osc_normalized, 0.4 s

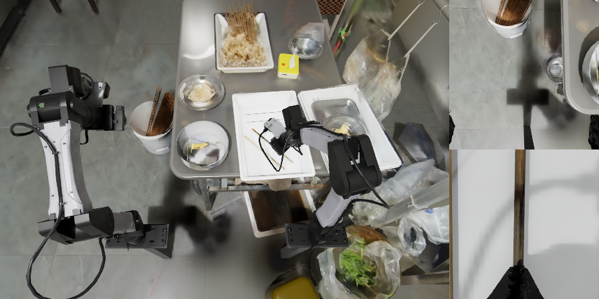R 347 -190 18, 29 28 -91, 70 -72 0, 6. L 272 348 307, 47 -2 -88, -1 -100 2, 94. Camera -164 10 952, 47 0 -88, 0 -100 0

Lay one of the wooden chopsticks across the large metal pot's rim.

[-0.010, 0.005, 0.258, 0.011, 0.005, 0.000, 1.00, 0.000, 0.000, 0.000, 0.000, 0.000, 0.000, -1.00]
